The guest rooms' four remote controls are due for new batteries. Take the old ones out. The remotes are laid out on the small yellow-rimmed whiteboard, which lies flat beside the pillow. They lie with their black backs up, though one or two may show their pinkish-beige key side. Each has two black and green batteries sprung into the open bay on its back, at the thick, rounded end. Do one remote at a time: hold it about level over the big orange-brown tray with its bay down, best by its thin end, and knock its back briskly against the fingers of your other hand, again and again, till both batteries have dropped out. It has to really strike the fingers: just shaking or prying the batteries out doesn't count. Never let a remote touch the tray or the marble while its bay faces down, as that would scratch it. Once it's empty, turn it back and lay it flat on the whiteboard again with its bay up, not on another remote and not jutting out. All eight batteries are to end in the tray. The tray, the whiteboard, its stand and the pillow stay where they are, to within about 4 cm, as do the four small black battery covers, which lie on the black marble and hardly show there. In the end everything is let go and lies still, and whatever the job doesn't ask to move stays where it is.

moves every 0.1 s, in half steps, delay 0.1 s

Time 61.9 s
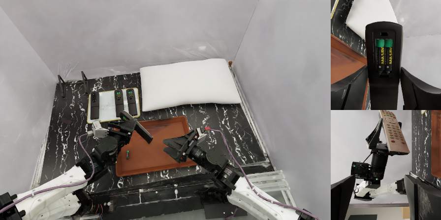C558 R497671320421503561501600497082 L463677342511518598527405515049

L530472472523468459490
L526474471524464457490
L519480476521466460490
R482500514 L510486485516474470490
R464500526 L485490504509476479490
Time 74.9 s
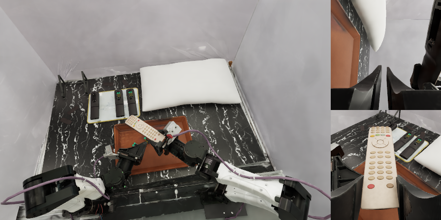C558 R483671329421503561561507579048 L475693325528500596498400501022

R499500494404500574490 L478448463501482506540
R494502487399496580490 L475464487498478514540
R494504485395496581490 L480472499497476522528
R494510485393496583490 L483472506497478524505
R496510487393496583490 L485470504497480524500
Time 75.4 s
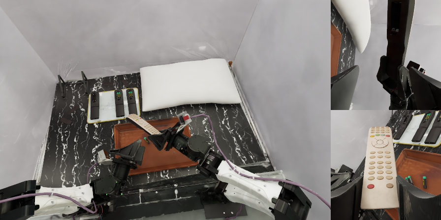C558 R484670330422503562547568556048 L473677319520496598491400497082

R496508487392496585490 L492476515497484522500
R497502490394496585490 L494484528497486520500
R499498490423498565490 L504502549497490520500
R501494490452498544490 L507514559497494520500
R503492492477498525490 L511518554498500518500
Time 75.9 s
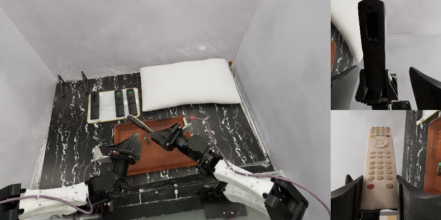C558 R484672330421506561510599504048 L470669323510496599494400497082

R503496492490498513490 L519518543498506514500
R503504494495498507490 L522510533499510510500
R505506495 L522504531501508506500
R505508495 L521502529501508506500
R502506498 L519502525501506504500
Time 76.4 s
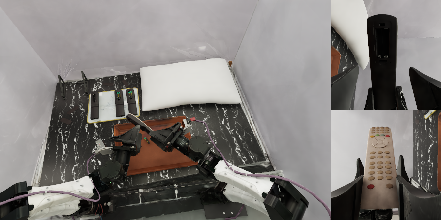C558 R484671329420504560502600496048 L471672331509498600500400498082

L515498522501506504500
L515494522
L513496522
L513498522
L512500516
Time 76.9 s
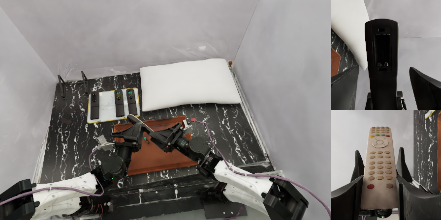C558 R484671329420503560501600497048 L472672335510498600500400498082

L511498509
L509496505
L507496505
L507496505
L507496505
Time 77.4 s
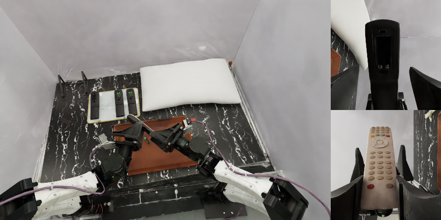C558 R484671329420503560501600497048 L472672336510499599501400499082

L507496505
L505498505
L502500502
hold
hold
